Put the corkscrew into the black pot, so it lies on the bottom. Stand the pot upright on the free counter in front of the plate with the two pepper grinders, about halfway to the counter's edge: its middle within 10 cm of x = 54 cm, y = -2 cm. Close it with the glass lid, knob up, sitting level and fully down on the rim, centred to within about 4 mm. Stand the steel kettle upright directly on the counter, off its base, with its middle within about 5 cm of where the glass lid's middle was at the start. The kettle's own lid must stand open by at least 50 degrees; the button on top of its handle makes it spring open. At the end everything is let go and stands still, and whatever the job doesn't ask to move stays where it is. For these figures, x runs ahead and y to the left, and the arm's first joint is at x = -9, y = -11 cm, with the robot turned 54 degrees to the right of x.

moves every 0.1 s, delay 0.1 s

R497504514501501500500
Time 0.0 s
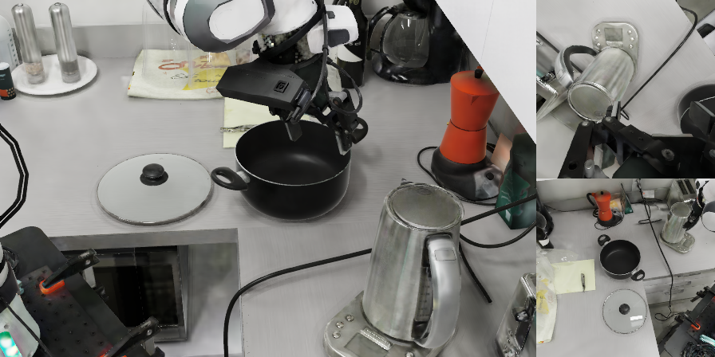C537 R522648457526596504426518565088e403543414

R494508528501503500500
R493510533501504500500
R493512539502504500493
R495513541502505500493
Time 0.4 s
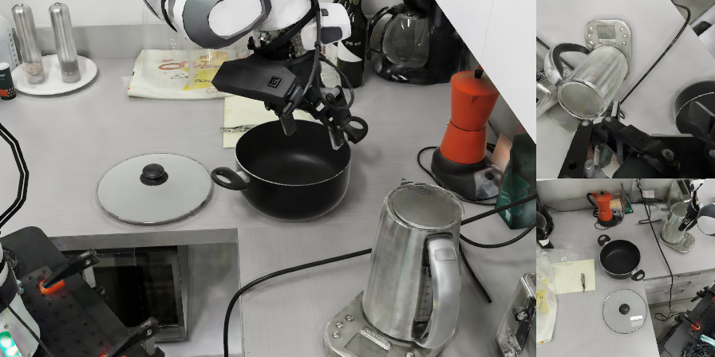C537 R520650464526597504427516567087e404543415

R496514543502505500494
R498511535502505499500
R499510537502505499500
R499510538502505499500
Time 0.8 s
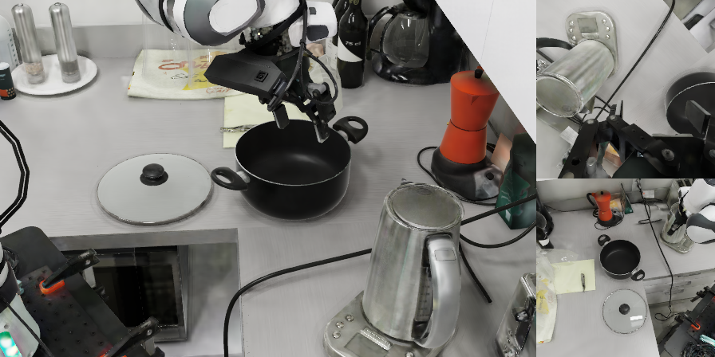C537 R516654476525597505430515570081e407543419

R499511543502505499500
R500510536501504499500
R500511537501505499492
R500511539501505499492
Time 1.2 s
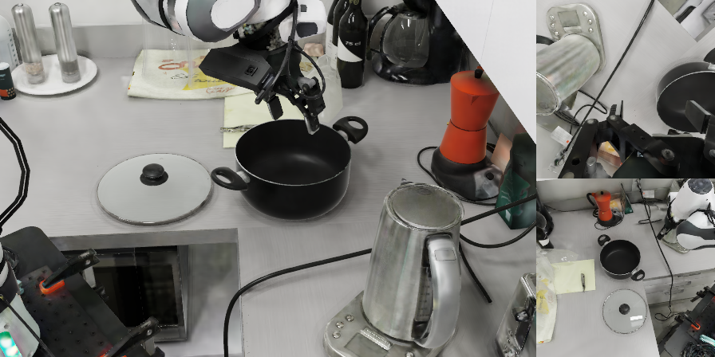C537 R514657487525597506433513573080e410544423

R499512543502505499494
R501510537501504499500
R501511538501505500495
R501512540502505500495
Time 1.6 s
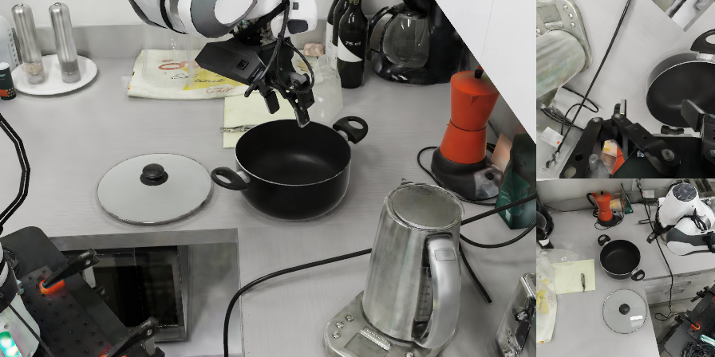C537 R511661499525597506436511576072e414545428

R499513544502505499495
R500511537501504499500
R500512538501504499500
R500512541502505499500
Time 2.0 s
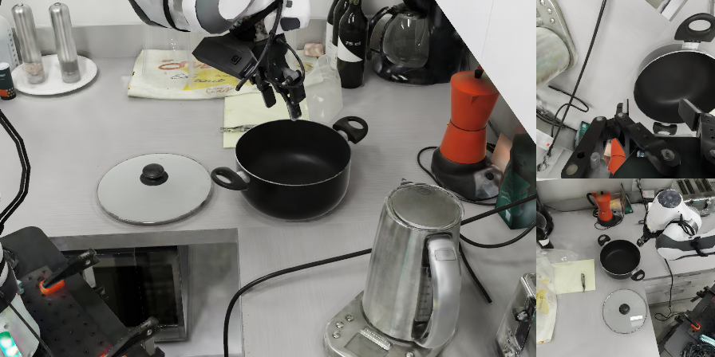C537 R509664510525597507439510579067e418547434

R499513545502506499500
R500511538502504499500
R500512539502504500492
R500512541502505500492
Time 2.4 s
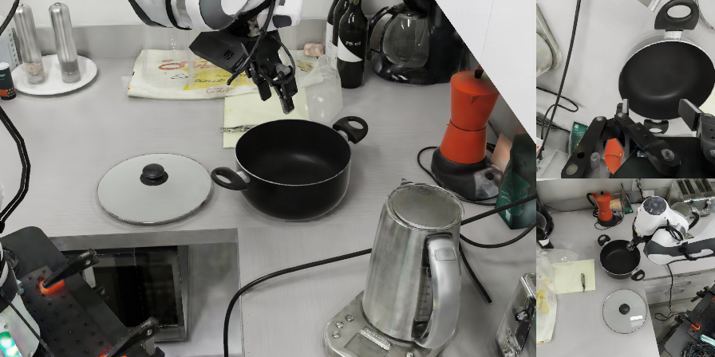C537 R507667521525597508443508582066e421549439

R499513546502505499494
R500512539501504499500
R499513540501504499496
R499513541501505500500
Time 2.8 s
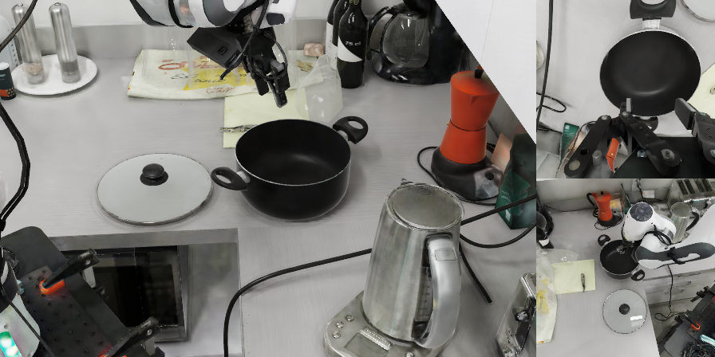C537 R504671533525596509446506584059e424552446

R498514545501506500500
R499512537500505500500
R499513538500505500496
R499513539499505500500
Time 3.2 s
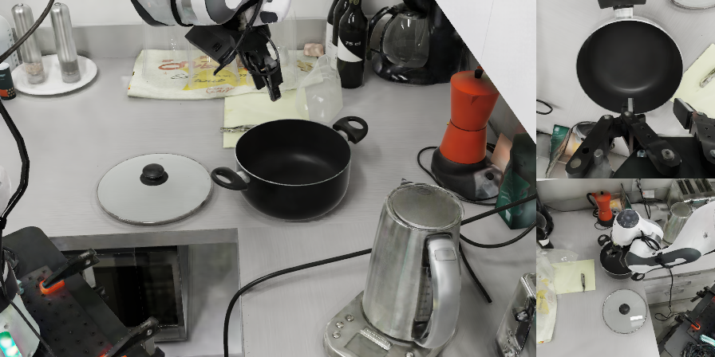C537 R502674545525596511450503586055e427557452

R498514542499506500500
R499512535499505500500
R498513537499505500495
R499514538499505500495
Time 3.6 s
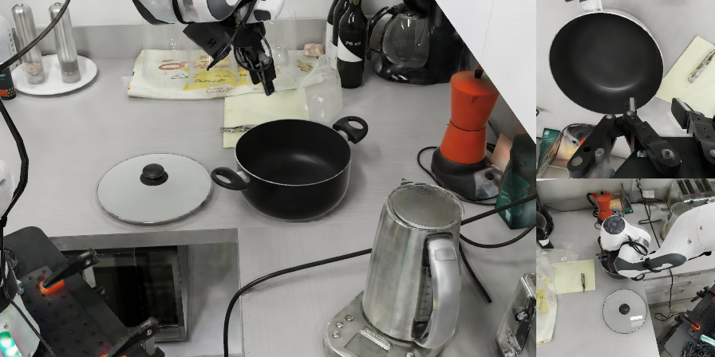C537 R500677556525596512453501588050e429562459

R498515542499506500500
R499513535499505500500
R499515536499505499500
R499517538499505499500
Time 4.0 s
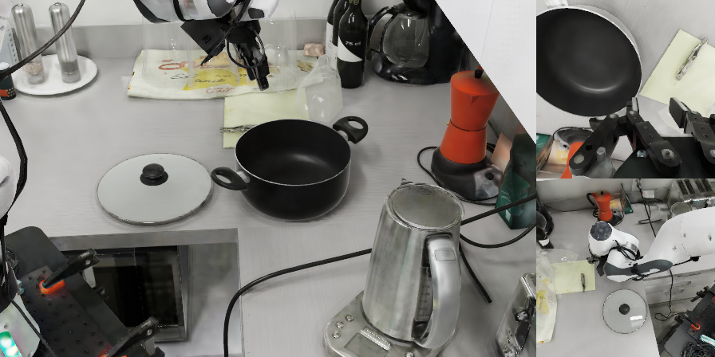C537 R497681568524596512457499590046e430568466

R499519541499505499500
R501516534499504499500
R501519535498503499500
R501521535498503499500
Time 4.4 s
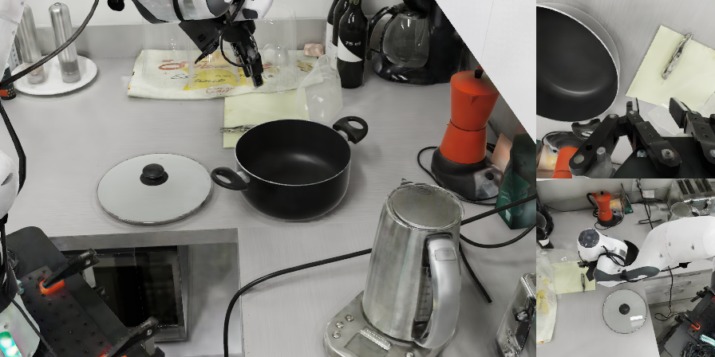C537 R495685579524596513460498592046e431575473

R500521536498502499500
R500521534498502499500
R501519529498502499500
R502516524498502499500
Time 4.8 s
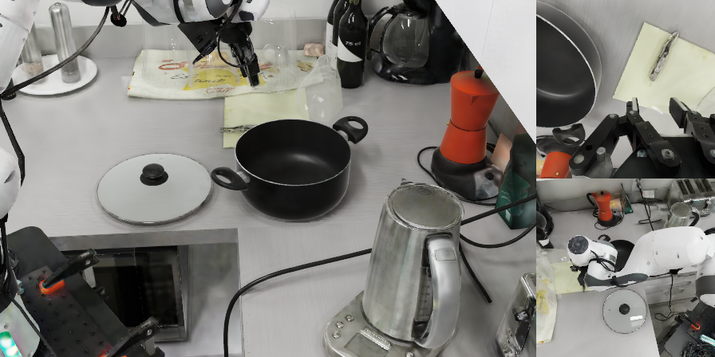C537 R493691588524596513460498592046e431584479

R503513519
R503511515
R503509512
R503508510
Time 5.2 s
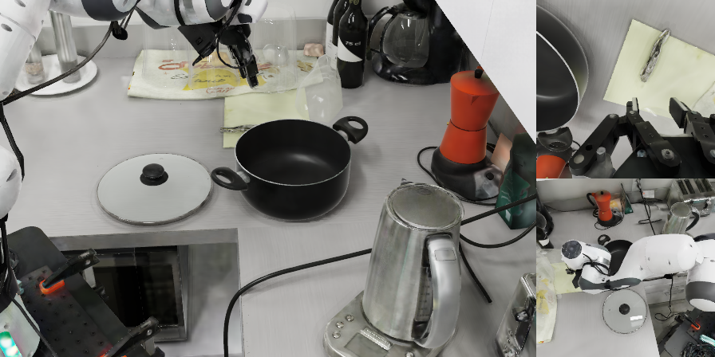C537 R492694594525596513461498592046e431591483

R502507509
R502507508
R501507508
R501506505
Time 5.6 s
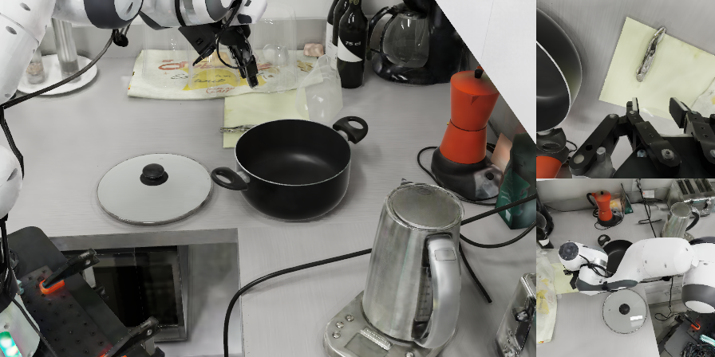C537 R492696597525596513461498592046e431594485

R502505503
R502503501
R503502499
R502502498
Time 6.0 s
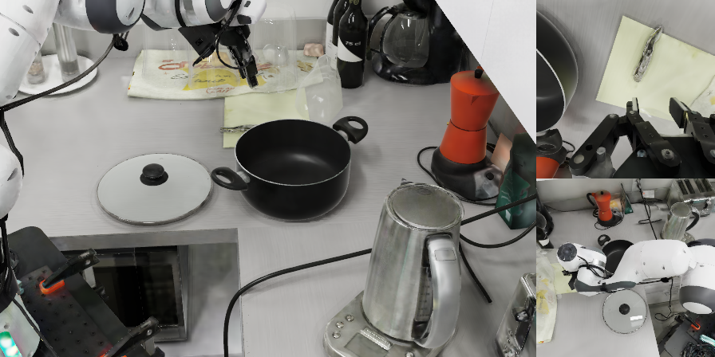C537 R492697598525596513461498592046e431596486

R502502498
R501502499
hold
hold
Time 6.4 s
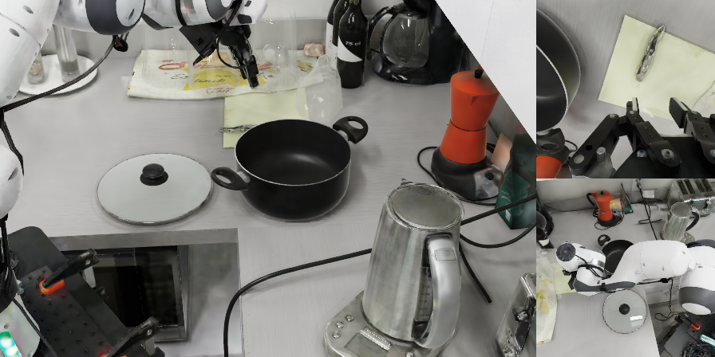C537 R492697598526596511462500592046e431597486

hold
hold
hold
hold
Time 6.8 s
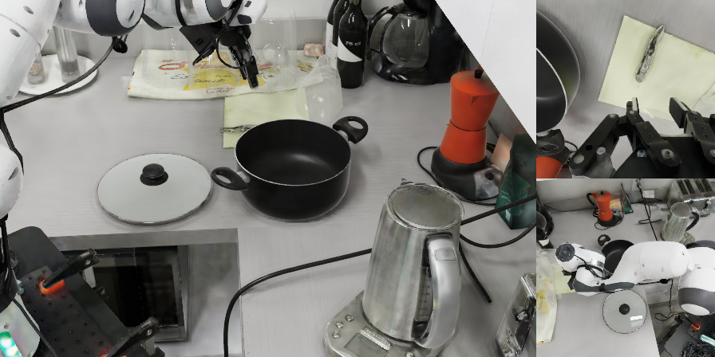C537 R492697598526596511462500593046e431598487

R497513500500506499500
R494527501501511497500
R491540503501516495500
R490548505502519494500
R494537507502514495500
